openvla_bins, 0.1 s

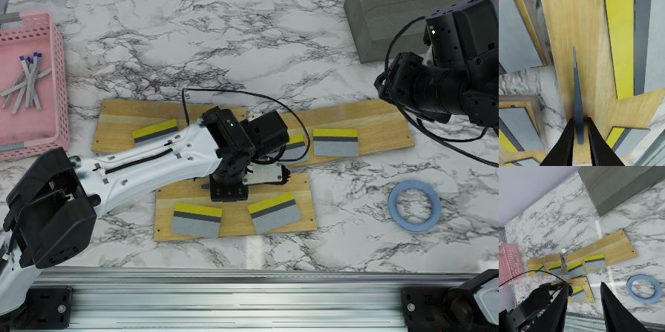R 217 -121 668, -25 -21 95, 89 33 30, 42. L -39 36 851, -3 31 95, 5 95 -31, 20. Camera 849, 1 -30 -95

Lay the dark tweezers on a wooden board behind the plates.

128 128 128 128 128 128 115 130 122 115 132 135 126 54
